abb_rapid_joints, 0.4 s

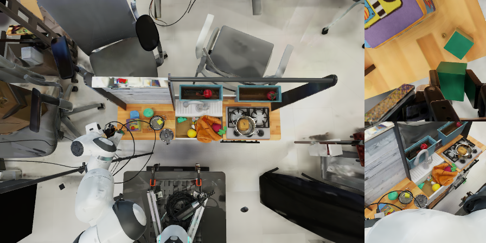R joints 37 53 0 -96 -32 155 0, 559 404 222, 26 -8 -96, -88 40 -27, 31. Camera 528 -16 1308, 10 0 -99, 4 -100 0
MoveAbsJ [37.0,53.3,-0.1,-96.0,-32.0,155.1,-0.2], vmax, fine, tool0;
g_MoveTo 31.3;

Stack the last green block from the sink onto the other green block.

MoveAbsJ [37.0,53.8,0.5,-95.3,-31.6,153.7,-0.7], vmax, fine, tool0;
g_MoveTo 0.0;
